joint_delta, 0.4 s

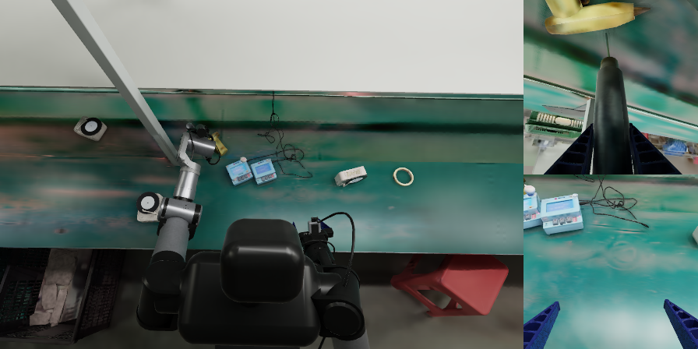R joints 47 -21 14 -144 -7 31 -87, 247 -212 151, 81 14 -57, 16 -99 -2, 103. L joints -59 17 -1 -45 -5 58 -137, 652 291 161, 57 25 -78, -51 86 -10, 35. Camera 45 -18 1282, 34 -1 -94, 2 -100 1

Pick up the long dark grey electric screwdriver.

L494504514494527546522465
